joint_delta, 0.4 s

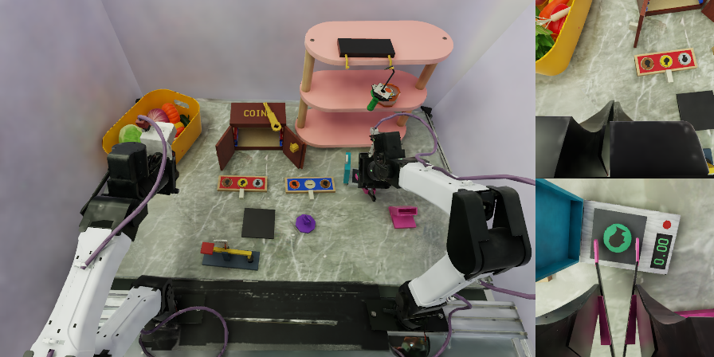R joints 9 94 55 -16 6 8, 370 -255 60, 58 -1 -82, 0 -100 1, 36. L joints -5 47 50 -34 4 2, 271 276 232, 86 -13 -50, -15 -99 1, 0. Camera -144 44 846, 55 1 -83, 2 -100 1

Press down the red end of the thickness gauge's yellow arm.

R496509501514494495499
